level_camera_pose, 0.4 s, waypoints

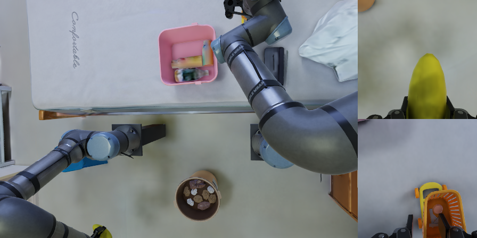R 58 949 357, 2 100 8, 15 -9 98, 36. L -681 1008 -661, 0 100 0, -47 -1 -88, 47. Camera 1535, -25 97 -5, 97 25 0
R515737339502600508515491598036 L330752085500600500453499412047

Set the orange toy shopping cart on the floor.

R514729339502600509515491598036 L330752085500600500452499412006
